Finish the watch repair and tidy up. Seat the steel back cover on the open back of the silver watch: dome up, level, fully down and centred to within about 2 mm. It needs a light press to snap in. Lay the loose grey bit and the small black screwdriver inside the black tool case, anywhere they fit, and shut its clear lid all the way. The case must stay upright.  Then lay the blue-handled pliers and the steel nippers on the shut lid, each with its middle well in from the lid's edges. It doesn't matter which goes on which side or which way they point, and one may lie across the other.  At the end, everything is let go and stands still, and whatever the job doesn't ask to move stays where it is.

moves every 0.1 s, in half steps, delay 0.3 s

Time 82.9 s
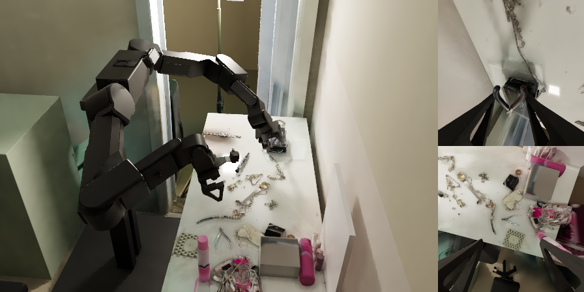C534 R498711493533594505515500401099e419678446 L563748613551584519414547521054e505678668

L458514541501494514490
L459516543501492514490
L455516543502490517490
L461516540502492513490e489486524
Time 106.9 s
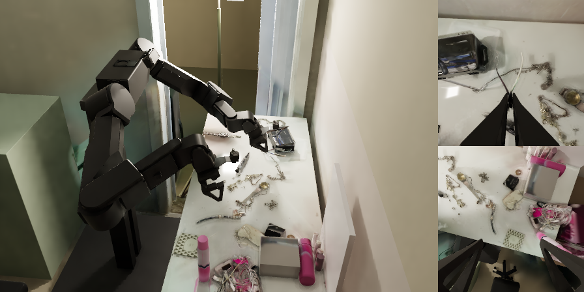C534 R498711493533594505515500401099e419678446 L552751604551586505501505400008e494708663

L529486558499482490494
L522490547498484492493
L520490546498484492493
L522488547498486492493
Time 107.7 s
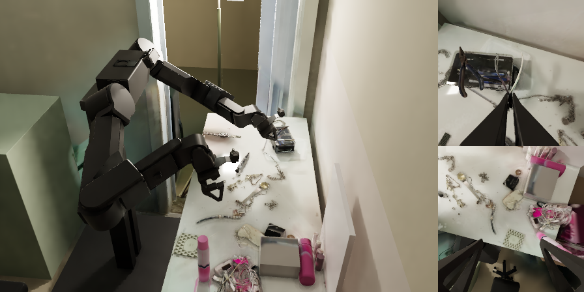C534 R498711493533594505515500401099e419678446 L563748621559579516523502403008e491709668

L513488530499492495493e488510509
L510492527498490496493
L511490520498492496493
L511486513497496494493
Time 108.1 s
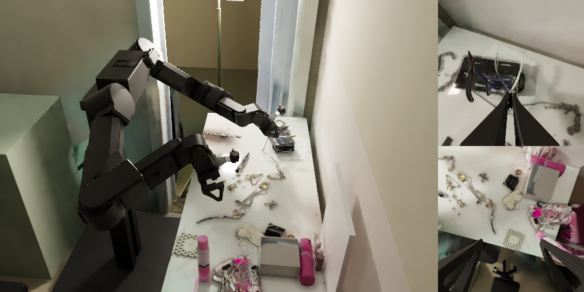C534 R498711493533594505515500401099e419678446 L565747624561577519527502404008e490710668

L508486509498498496493
L502490504
L505486503
L506486506
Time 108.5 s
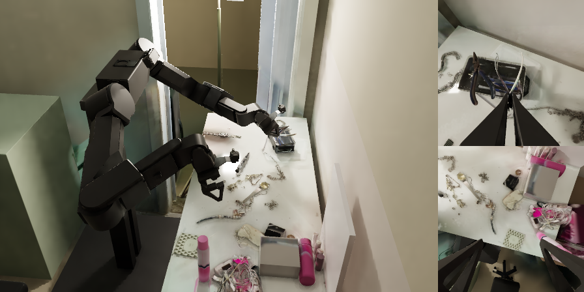C534 R498711493533594505515500401099e419678446 L566747628561577521531501405008e489711669

L506486506
L504486505
L504488505
L506490506
L503494506
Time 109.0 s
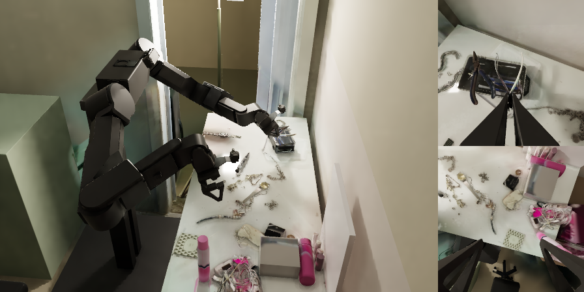C534 R498711493533594505515500401099e419678446 L566748628560577521531501405008e489711669

L502496504
L502496501
hold
hold
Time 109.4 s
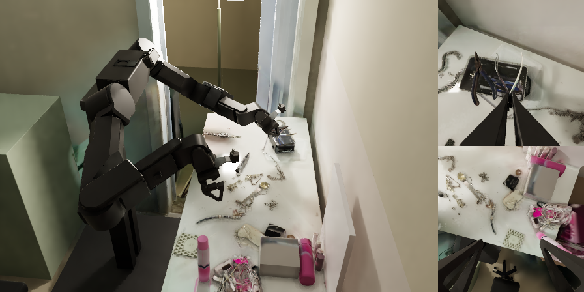C534 R498711493533594505515500401099e419678446 L566747629560577521532501405008e489711669

hold
L501510503
L501520503
L497526501
L489536499
L488540498
L490540494
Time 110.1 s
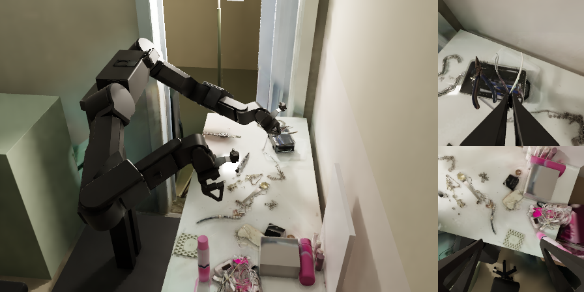C534 R498711493533594505515500401099e419678446 L568746629563575520531500405008e489711669

L491532492
L489532491
L489534487
L489536487
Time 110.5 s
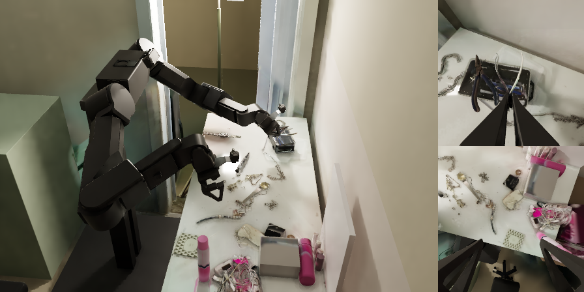C534 R498711493533594505515500401099e419678446 L568749631563575521532500405008e487713670

L488530484
L489524480
L490520478
L490520478
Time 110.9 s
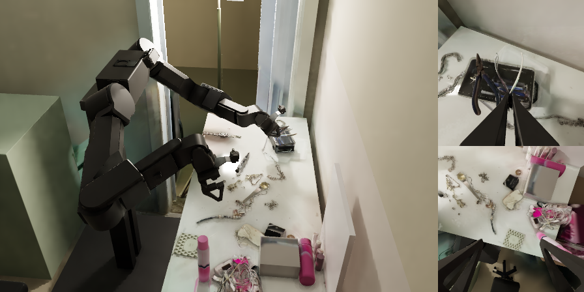C534 R498711493533594505515500401099e419678446 L568751633562575522532501405008e486714670

L491520476
L492516482
L495510493
L497504501
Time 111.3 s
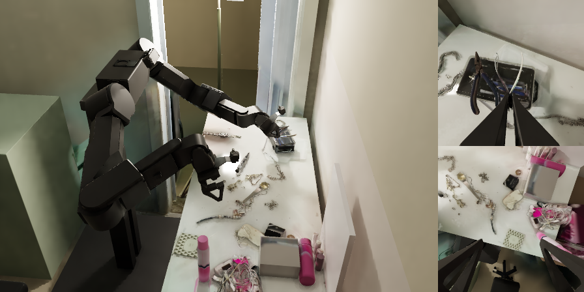C534 R498711493533594505515500401099e419678446 L567752631562576522532501405008e486714669

hold
hold
L500502500500500500517
L500502500500500500517
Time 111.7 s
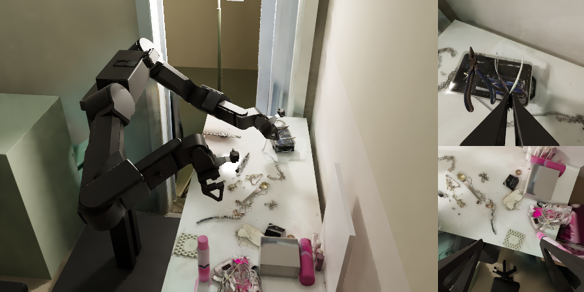C534 R498711493533594505515500401099e419678446 L566754630561576521532500405008e486715668

L498502499500500500514
hold
hold
hold
hold
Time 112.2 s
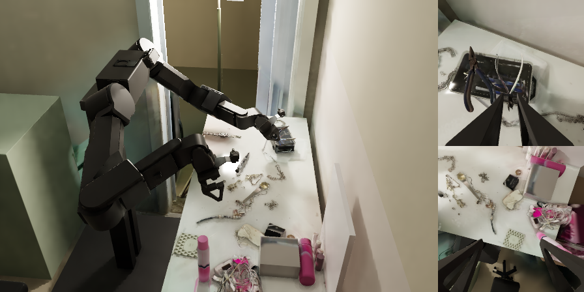C534 R498711493533594505515500401099e419678446 L566754630561576521532500405023e486715668

L501482498
L501466498
L495444497
L490428494501502494500
L469408489500504491500
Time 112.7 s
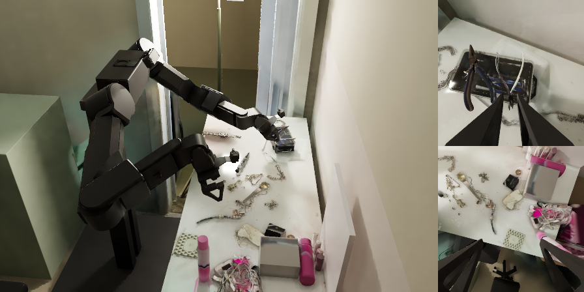C534 R498711493533594505515500401099e419678446 L565754630559578521533500406023e486715669

L446400485503504490500
L465430485503506490500
L496458491500508491500e505484512
L504482505e496500507
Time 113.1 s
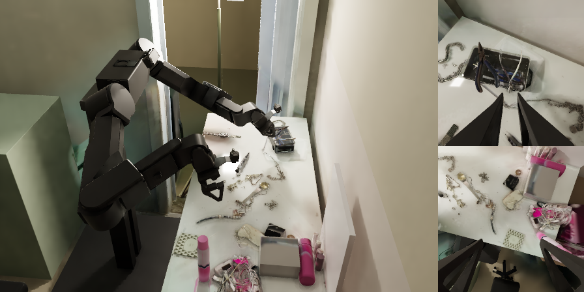C534 R498711493533594505515500401099e419678446 L558746628557579522535501406024e489710670

L504486509
L499496506
L500496507
L500496507
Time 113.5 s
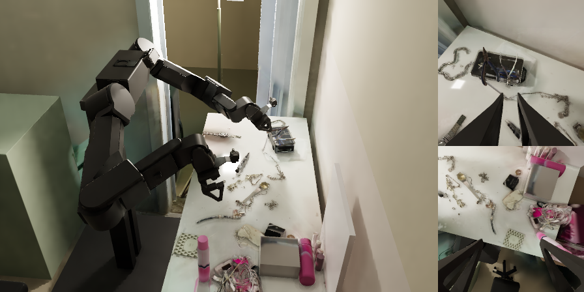C534 R498711493533594505515500401099e419678446 L556739625561577521533500405024e491706672

L500496507
L499498506
L500498504
hold
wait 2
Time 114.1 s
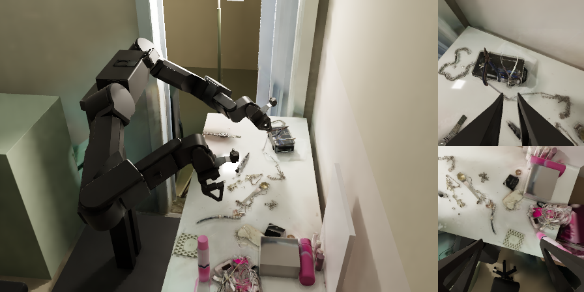C534 R498711493533594505515500401099e419678446 L556738626561577521533500406024e491706673

hold
hold
hold
hold
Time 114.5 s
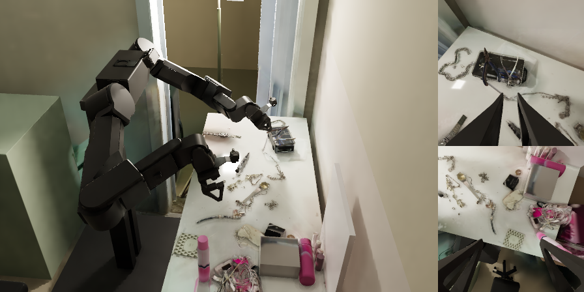C534 R498711493533594505515500401099e419678446 L556738626561576521533500405024e491706673

hold
hold
hold
hold
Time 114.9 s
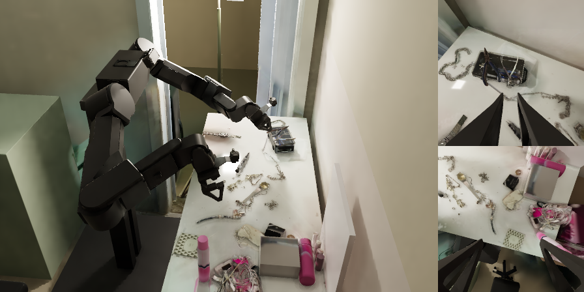C534 R498711493533594505515500401099e419678446 L556738626561576521533500405024e491706673

hold
hold
hold
hold
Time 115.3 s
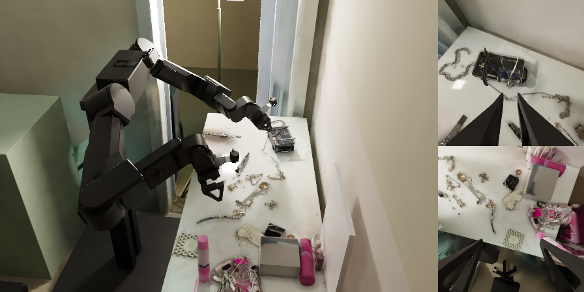C534 R498711493533594505515500401099e419678446 L556738626561577521533500405024e491706673

done
